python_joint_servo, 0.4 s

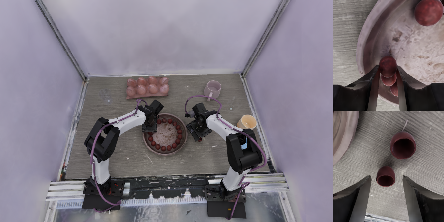R joints 21 103 64 -42 -2 -13, 293 -189 38, 14 10 -99, 57 -82 0, 54. L joints -35 112 77 -42 -8 -35, 315 99 36, 25 1 -97, 4 -100 0, 29. Camera -105 -13 1002, 50 2 -86, 5 -100 0
right.servo_j([0.375, 1.791, 1.126, -0.738, -0.033, -0.222])
right.gripper.move(0.054)
left.servo_j([-0.602, 1.959, 1.338, -0.741, -0.141, -0.614])
left.gripper.move(0.029)

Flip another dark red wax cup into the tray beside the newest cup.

right.servo_j([0.377, 1.792, 1.093, -0.700, -0.033, -0.222])
right.gripper.move(0.055)
left.servo_j([-0.600, 1.969, 1.317, -0.714, -0.142, -0.612])
left.gripper.move(0.023)
